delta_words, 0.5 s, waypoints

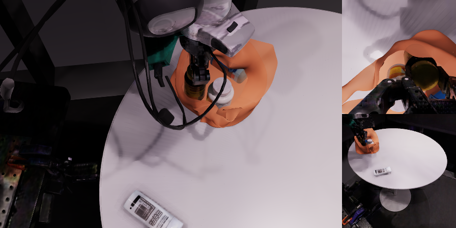R 53 697 414, 1 100 0, -9 0 100, 40. Camera 801, 0 91 41, 100 0 0

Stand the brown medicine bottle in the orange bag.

R left 2 near 1 tipaway 0 close 40
